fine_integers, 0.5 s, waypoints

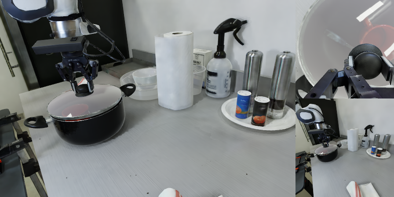R 422 -69 156, -1 0 -100, -75 66 1, 46. Camera 255 -683 384, 51 74 -43, 79 -60 -10
42215,-6949,15596,12873,-28588,-64,4552

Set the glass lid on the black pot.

42137,-6968,15066,12888,-28631,-22,594
